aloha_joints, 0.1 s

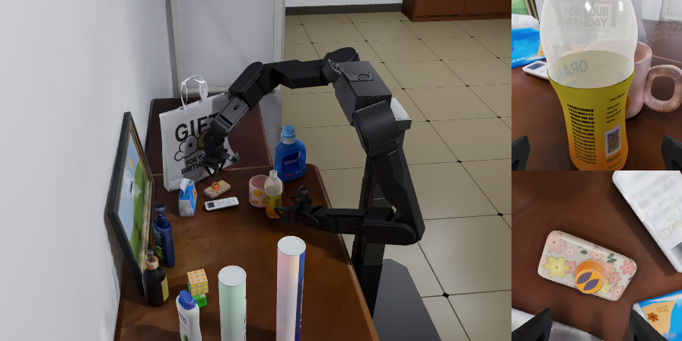R joints -67 34 99 -73 48 60 -31, 476 -253 104, 0 -1 -100, 49 87 -1, 55. L joints -20 -10 -32 93 -9 -14 12, 224 -42 85, 65 -75 -15, -76 -66 -2, 93. Camera 487 1509 1312, -8 -82 -56, -100 10 0
[-0.351, -0.180, -0.564, 1.628, -0.150, -0.240, 0.202, 0.93, -1.173, 0.591, 1.721, -1.270, 0.846, 1.047, -0.547, 0.55]

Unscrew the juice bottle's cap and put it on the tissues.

[-0.371, -0.198, -0.557, 1.643, -0.136, -0.243, 0.222, 0.94, -1.190, 0.619, 1.715, -1.298, 0.839, 1.061, -0.554, 0.56]
